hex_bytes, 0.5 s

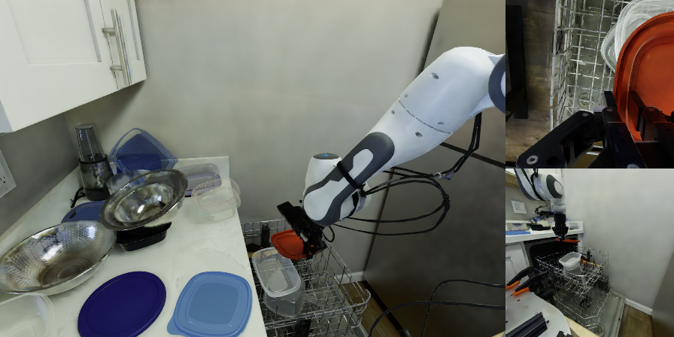R 193 583 615, -3 100 0, -33 -1 95, 18. Camera 551, 1 42 91, 100 -2 0

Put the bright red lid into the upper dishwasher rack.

5FD8C9A298227F7873FFF
